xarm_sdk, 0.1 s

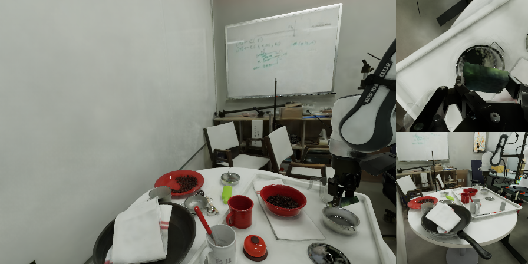R 375 -202 98, -4 3 -100, 53 85 0, 59. Camera 456 480 497, 56 -79 -24, -83 -56 -7
arm.set_servo_cartesian([375.2, -202.1, 98.3, 179.8, -2.6, 148.0])
arm.set_gripper_position(605)

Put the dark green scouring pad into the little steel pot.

arm.set_servo_cartesian([373.3, -200.4, 75.7, 179.4, -3.0, 148.4])
arm.set_gripper_position(201)
